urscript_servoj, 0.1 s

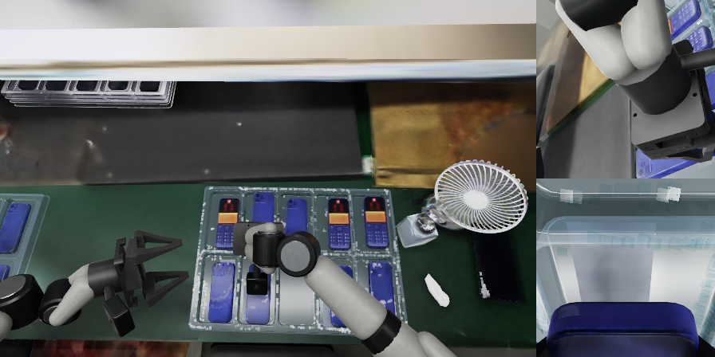R joints -25 18 -44 -98 -83 -41 -78, 474 16 50, 34 -2 -94, 2 100 -2, 51. L joints -37 72 -60 -97 -8 -56 -2, 388 150 215, 29 -93 -21, -62 -1 -78, 71. Camera 305 -25 772, 39 4 -92, 2 -100 -3
servoj([-0.4369, 0.3191, -0.7727, -1.7103, -1.4428, -0.7095, -1.3604]) # right
rq_move(109) # right
servoj([-0.6477, 1.2624, -1.0460, -1.6905, -0.1403, -0.9784, -0.0396]) # left
rq_move(54) # left

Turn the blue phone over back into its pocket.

servoj([-0.4305, 0.2999, -0.7743, -1.6784, -1.4727, -0.7117, -1.3248]) # right
rq_move(140) # right
rq_move(52) # left
